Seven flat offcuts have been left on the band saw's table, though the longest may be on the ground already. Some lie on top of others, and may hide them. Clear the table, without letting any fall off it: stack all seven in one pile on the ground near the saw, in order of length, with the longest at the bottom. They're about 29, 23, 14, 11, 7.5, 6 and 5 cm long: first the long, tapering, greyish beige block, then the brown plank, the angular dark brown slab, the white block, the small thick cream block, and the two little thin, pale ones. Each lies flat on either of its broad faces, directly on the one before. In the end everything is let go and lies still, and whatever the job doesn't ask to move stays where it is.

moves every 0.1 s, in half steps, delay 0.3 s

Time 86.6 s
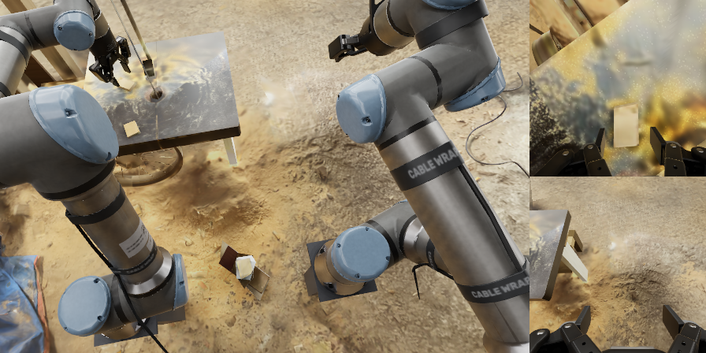C567 R548637378491588546599502517087 L391702419501600495544504590057

L499510498
L497508499
L497506499
L497504499
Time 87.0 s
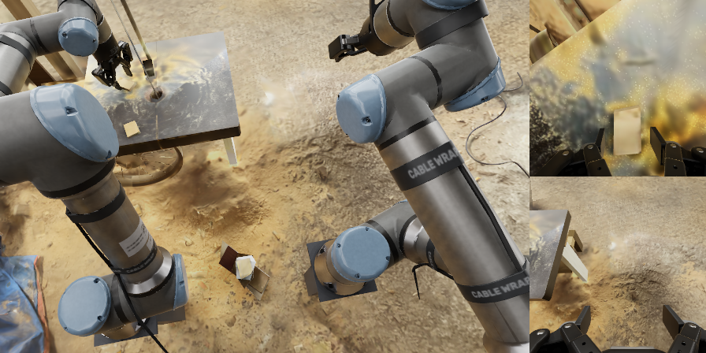C567 R548637378491588546599502517087 L391705418501600495544504590057

hold
hold
hold
hold
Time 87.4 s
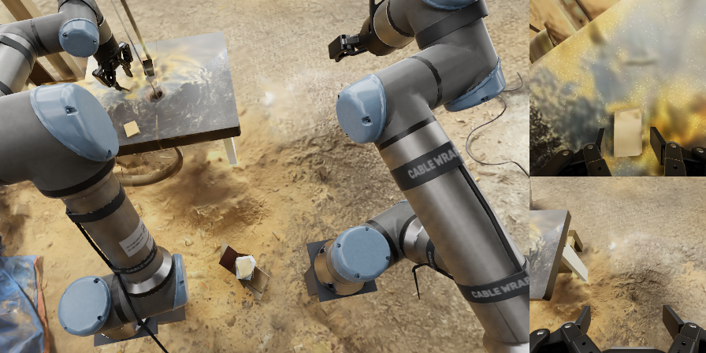C567 R548637378491588546599502517087 L390706418501600495544504590057

hold
L502500499500500500460
L502498499500500500460
L502498499500500500460
hold
L501498502500500500460
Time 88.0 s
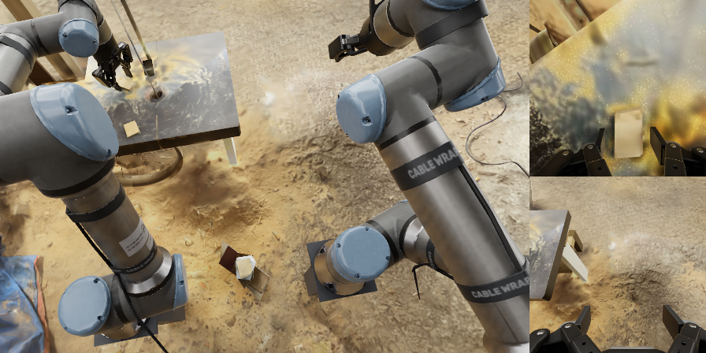C567 R548637378491588546599502517087 L390706418501600495544504590057

L501498502500500500464
L501468502500500500466
L501438502500500500466
L513424462500504500466
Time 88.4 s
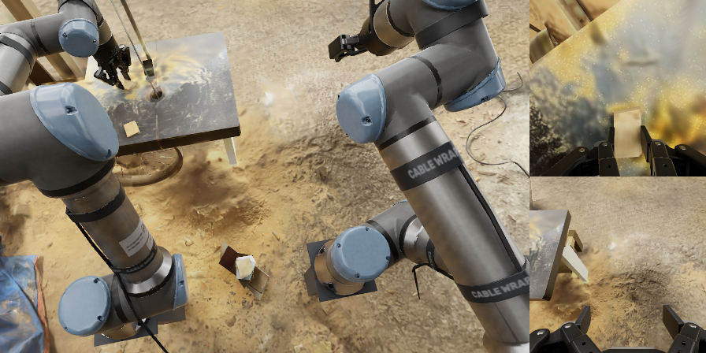C567 R548637378491588546599502517087 L390706418501600495544504590033

L527420422502506499490
L544436373502512499490
L558452332502514499490
L567464307502516499490
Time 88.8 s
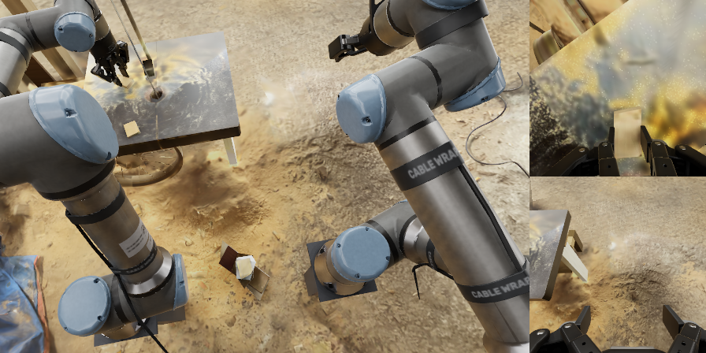C567 R548637378491588546599502517087 L391701417501600494544504590033

L571472295502518499490
L579476289502518499490
L586480289502518499490
L606486298502520499490
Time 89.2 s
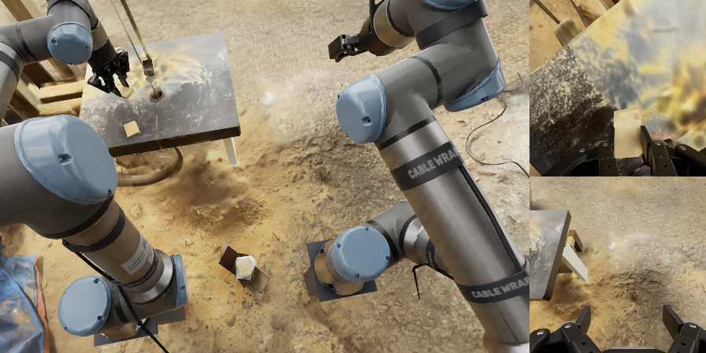C567 R548637378491588546599502517087 L397694399501600495549504587033

L624492308504520499490
L651500334502520499490
L673508355502520499490
L687524380502522499490
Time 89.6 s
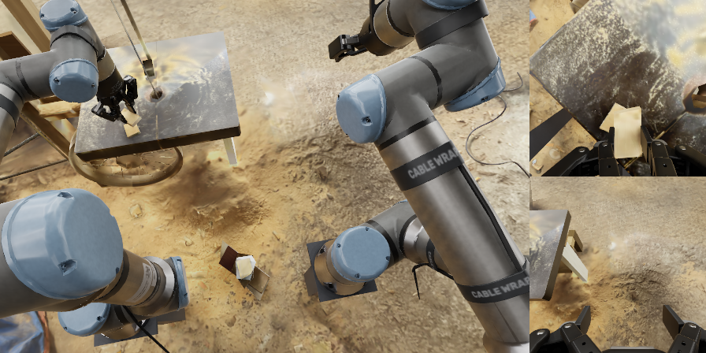C567 R548637378491588546599502517087 L407691374501600495555503583033

L696538398502522499490
L686572406504522499490
L675600409504522499490
L650632406504522499490
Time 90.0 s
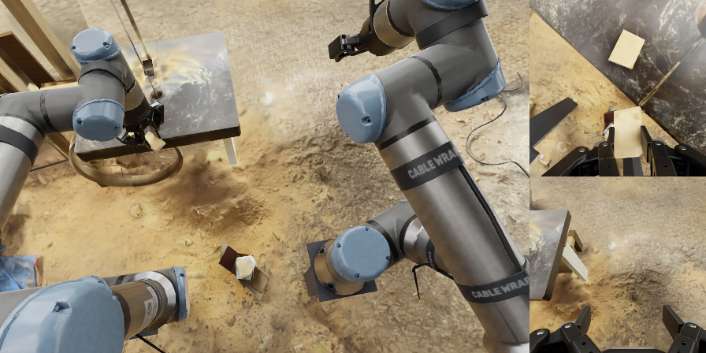C567 R548637378491588546599502517087 L427691356501600496562502578033

L627658402502522499490
L601678402502520499490
L579690402502518499490
L564698401502518499490
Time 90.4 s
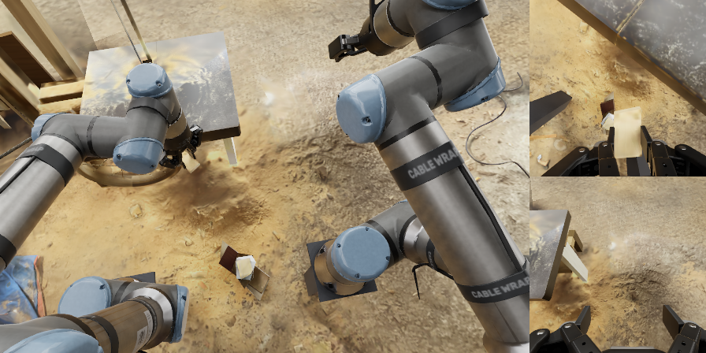C567 R548637378491588546599502517087 L449702345501600498569501572033

L553704401502518499490
L546706400502518499490
L544706400502518499490
L542706399502518499490
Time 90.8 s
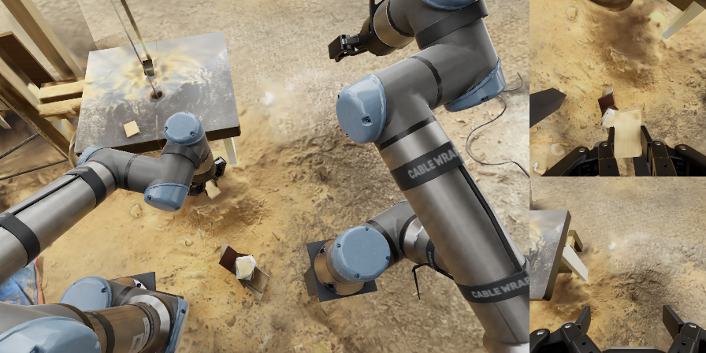C567 R548637378491588546599502517087 L459725333501600498575500566033

L542706399502518499490
L542706399502518499490
L540706400502518499490
L540706400502518499490
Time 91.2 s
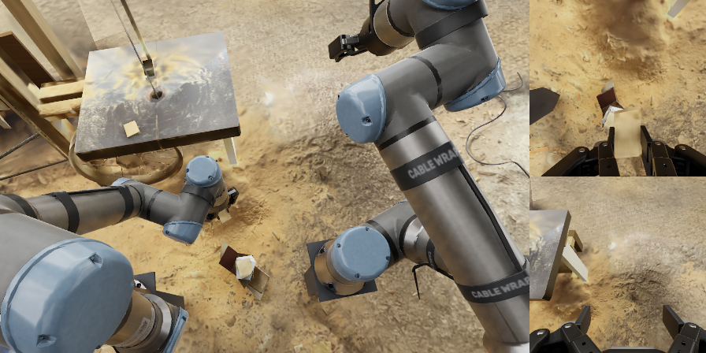C567 R548637378491588546599502517087 L465750322501600499580500561033

L540706400502518499490
L538706401502518499490
L538706401502518499490
L535688410502516499490
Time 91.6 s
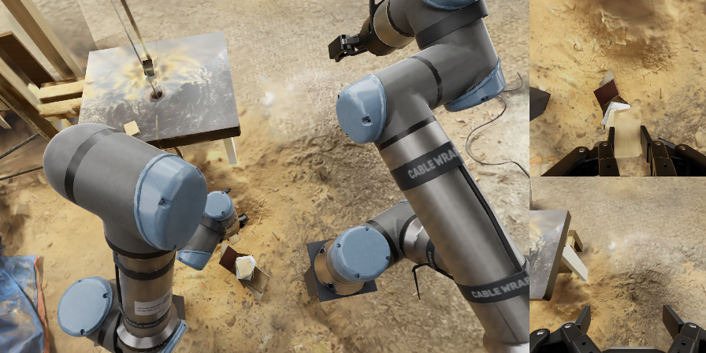C567 R548637378491588546599502517087 L471775311501600500584499554033

L530670419502516499490
L522622442500512500490
L512578461500508500490
L506544478
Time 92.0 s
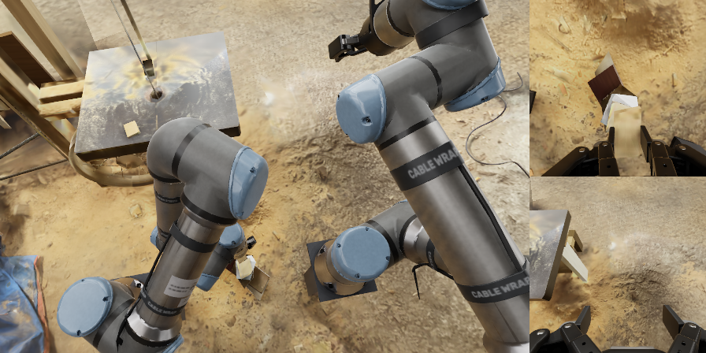C567 R548637378491588546599502517087 L475799299502600500588499548033

L503522490
L502510495
L501504497
hold
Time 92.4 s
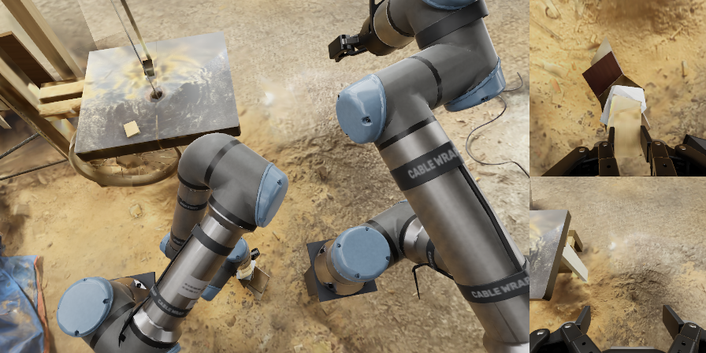C567 R548637378491588546599502517087 L477811294502600500590499544033

hold
hold
hold
L499526503
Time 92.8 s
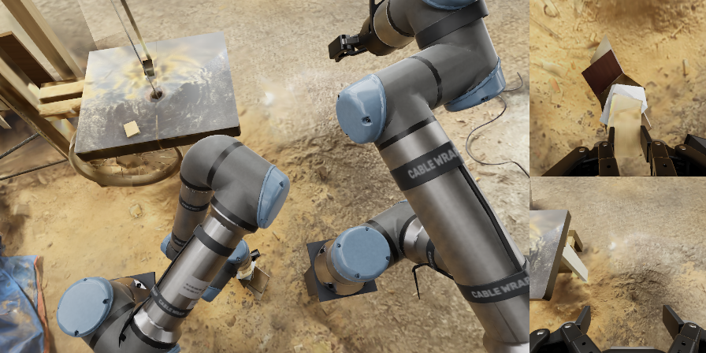C567 R548637378491588546599502517087 L478812293502600500590499544033

L500552504
L500568504
L499574503
L498564501
L498554501
L500536500
L500524500
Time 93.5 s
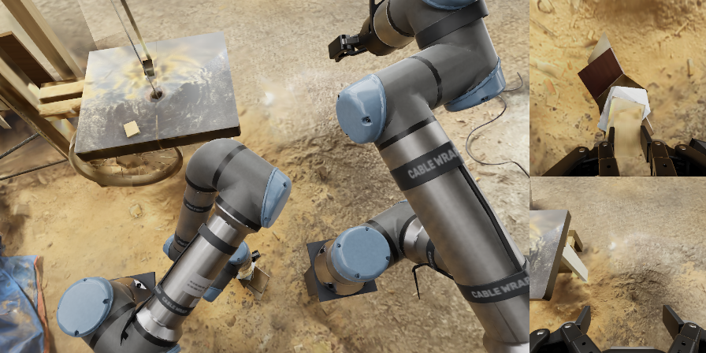C567 R548637378491588546599502517087 L478819293502600500590498544033

L500514500500500500518
L500508500500500500518
L500504500500500500518
L500502500500500500518
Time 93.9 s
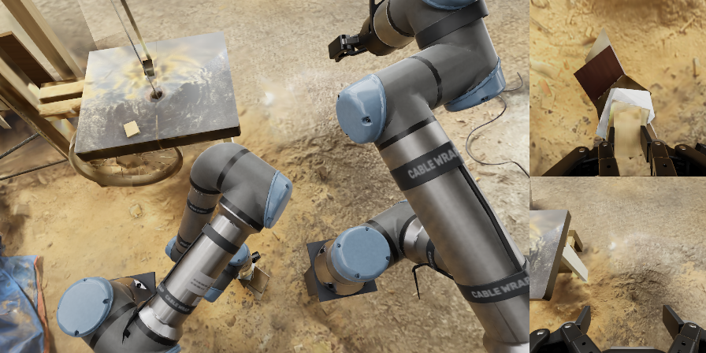C567 R548637378491588546599502517087 L478824293502600500590498544033

L500502500500500500518
L500500500500500500505
hold
hold
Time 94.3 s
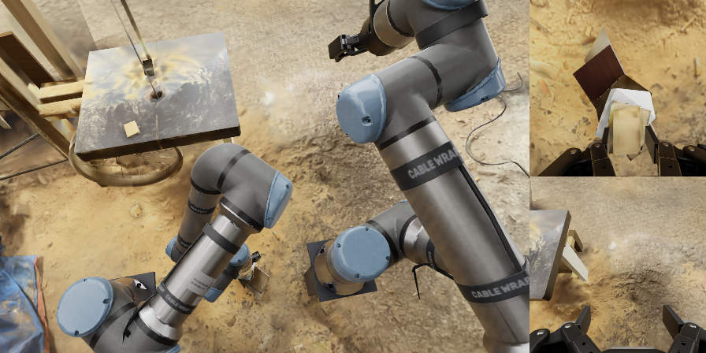C567 R548637378491588546599502517087 L478824293502600500590498544048

L498466501
L498432501
L495394504
L493368509
L486342529500500500506
L480326547500500500506
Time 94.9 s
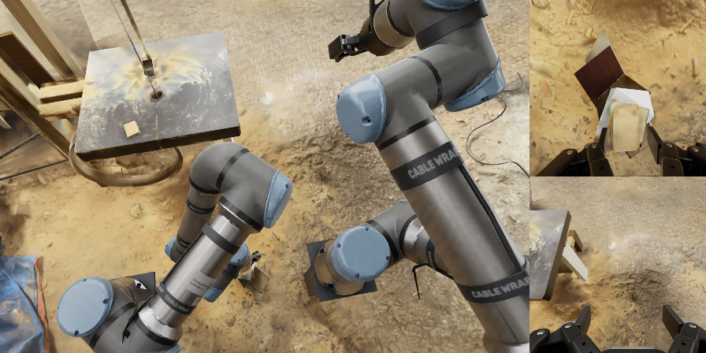C567 R548637378491588546599502517087 L478821293502600500590498544051

L470312570497500499506
L464304588497500499506
L460298598
L457296603496500500500
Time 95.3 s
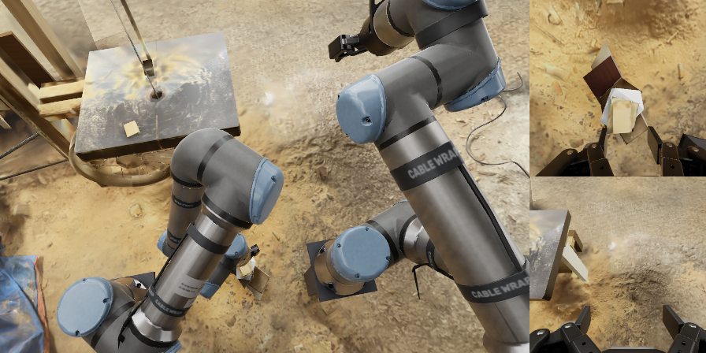C567 R548637378491588546599502517087 L476804297502600500590498544052

L454294607
L454292607496500500500
L454292607495500498500
L455290608
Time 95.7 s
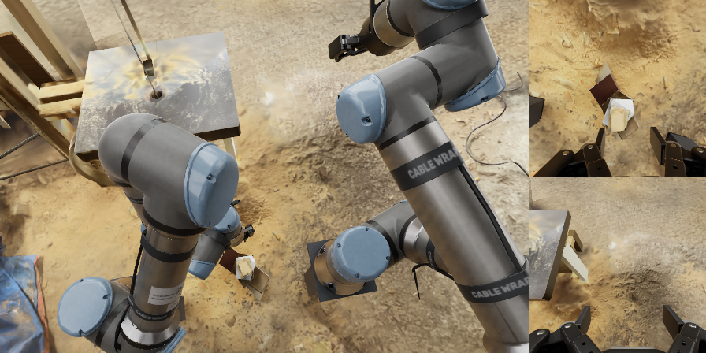C567 R548637378491588546599502517087 L472780309502600499590499544057

L455290608495500498500
L455288608
L453288609
L453288609496500500500
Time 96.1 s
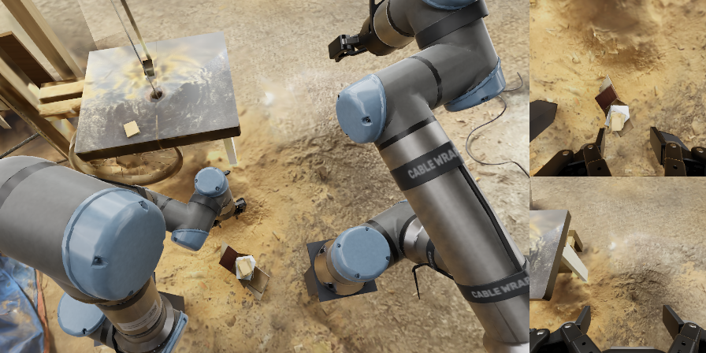C567 R548637378491588546599502517087 L467755322502600497590499544057

L445292610
L437296611496500500500
L418306613496500500500
L401314613495500498500
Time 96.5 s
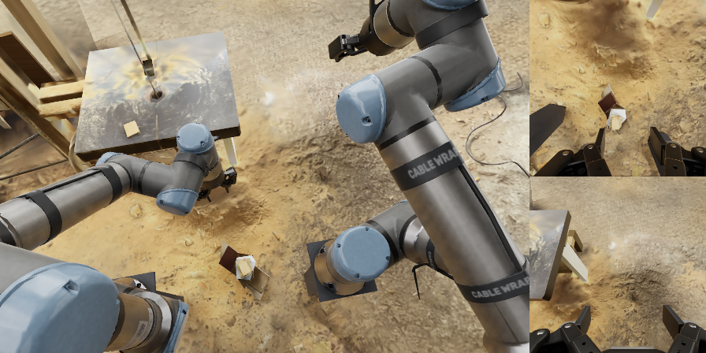C567 R548637378491588546599502517087 L462730336503600495590500544057

L375332613
L354348610495500498500
L333372606
L316392600496500500500
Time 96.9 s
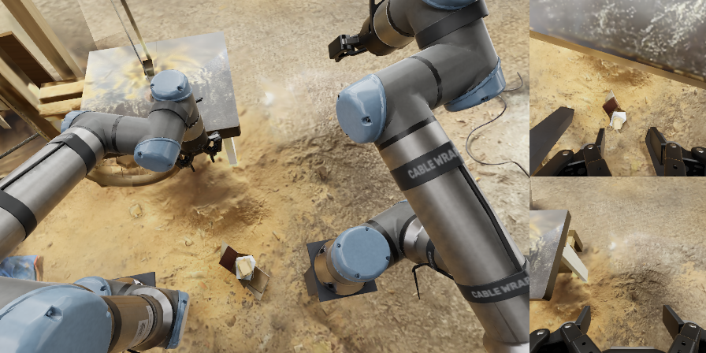C567 R548637378491588546599502517087 L453707350503600493590500544057

L301414595
L291428590496500500500
L305442578
L321454570496500500500
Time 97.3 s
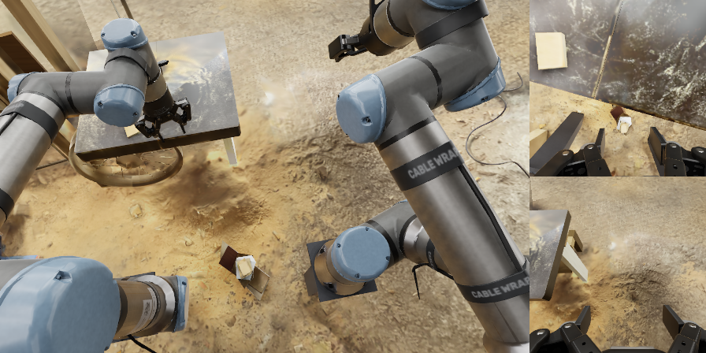C567 R548637378491588546599502517087 L434691363504600492590500544057

L370468548
L415480530
L452488515
L477494507
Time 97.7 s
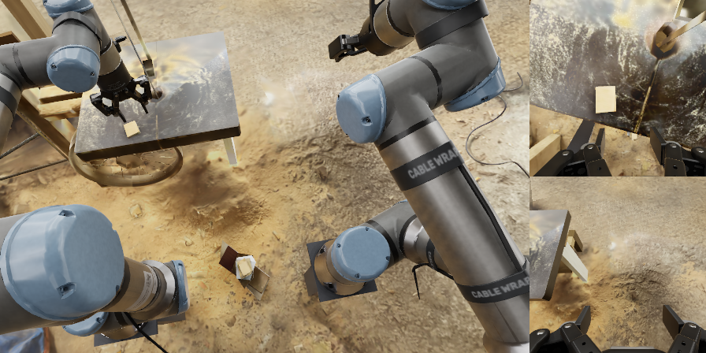C567 R548637378491588546599502517087 L411683373504599490590501544057

L488498503
L494500500
hold
hold
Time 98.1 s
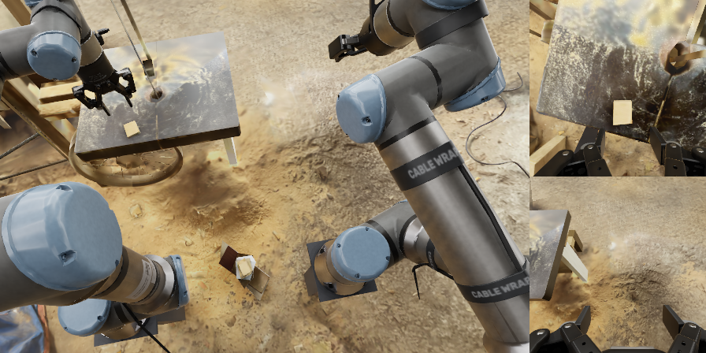C567 R548637378491588546599502517087 L403681376504599489590501544057

L504500499
L504500499
L504500499
L504500499
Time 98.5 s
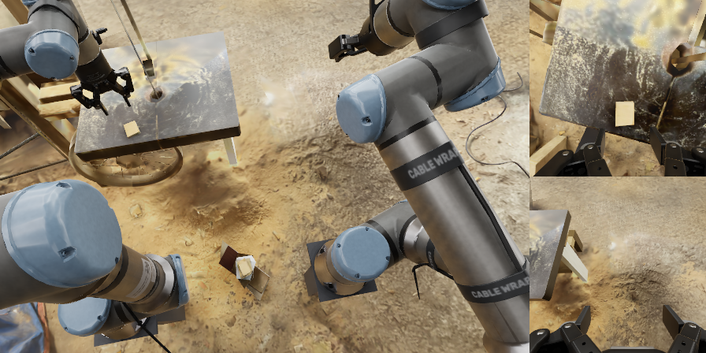C567 R548637378491588546599502517087 L403681376504599489590501544057

L504500499
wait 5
L501526497
L502550495
L503576492
L504592490499498498500
L504594490
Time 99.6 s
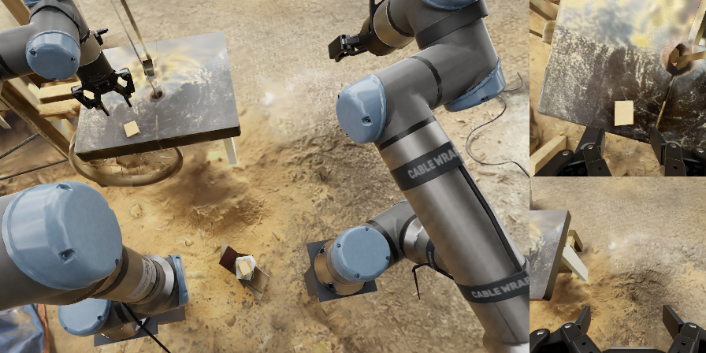C567 R548637378491588546599502517087 L403682376504599489590501544057

L504588490
L503576492
L501564493
L500546496
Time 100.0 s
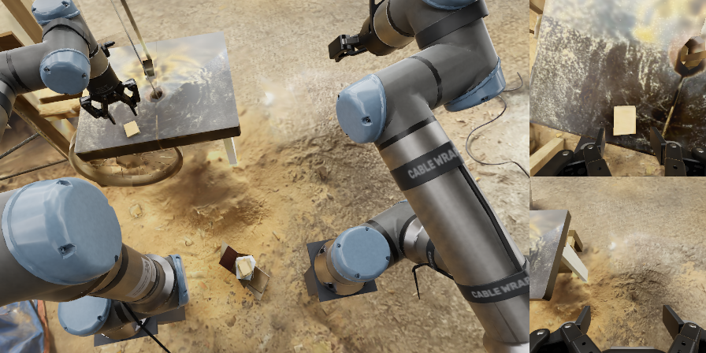C567 R548637378491588546599502517087 L404691375504599489590501544057

L500530496
L499518498
L499510498
L500506500
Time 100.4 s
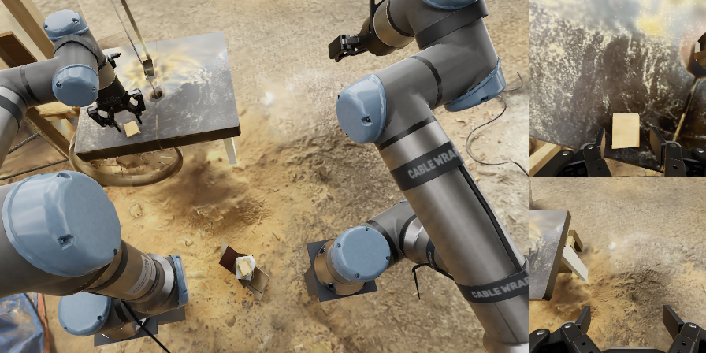C567 R548637378491588546599502517087 L404699374504599489590501545057

L500504500
hold
hold
hold
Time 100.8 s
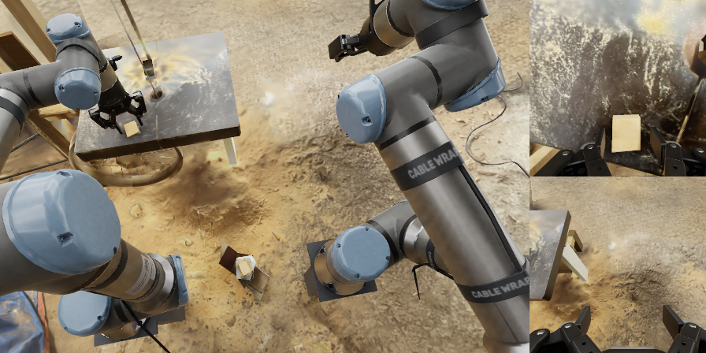C567 R548637378491588546599502517087 L404701374504599489589501545057

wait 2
L500498500500500500460
L500498500500500500460
L500498500500500500460
hold
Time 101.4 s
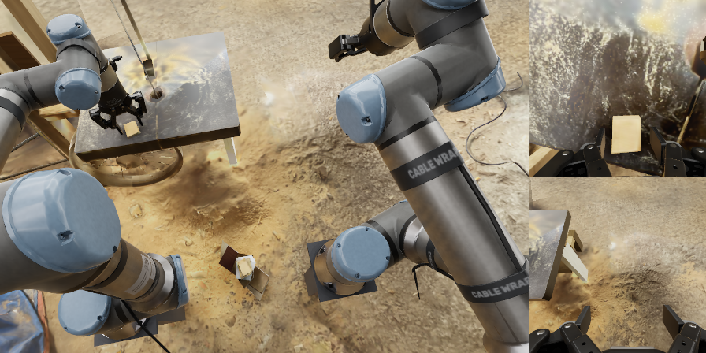C567 R548637378491588546599502517087 L404701374505599489589501545057

L498498501500500500460
L498498501500500500464
L497468503500500500466
L499440507500502500466
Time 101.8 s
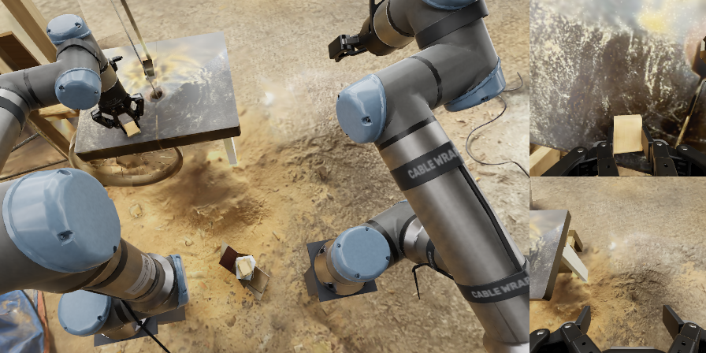C567 R548637378491588546599502517087 L404701374505599489589501545035

L519420494500504500466
L542410481502508499490
L588434452502514499490
L627462425502520499490
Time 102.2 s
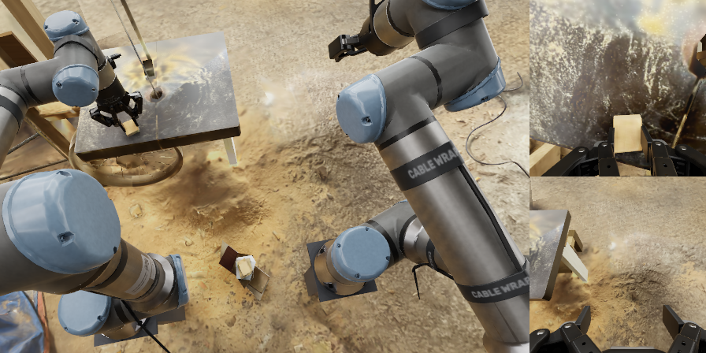C567 R548637378491588546599502517087 L404698374505599489589501545034

L658490404504524499490
L675510389502528499490
L678532379504530499490
L676550376504532499490
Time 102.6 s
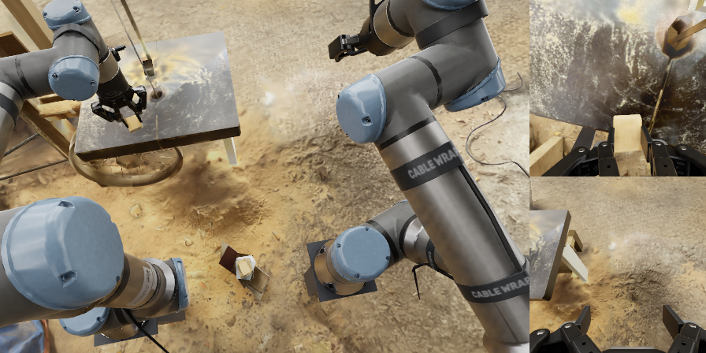C567 R548637378491588546599502517087 L413689370504599489592500540034

L663580374504534499490
L650602375504534499490
L630630377504534499490
L611652380504534499490
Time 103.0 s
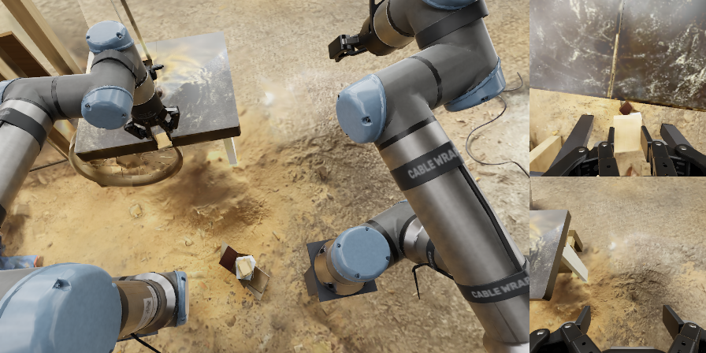C567 R548637378491588546599502517087 L434692356504599490596499529034

L588670387502532499490
L572684394501532497490
L556696398501530497490
L545700402501530497490
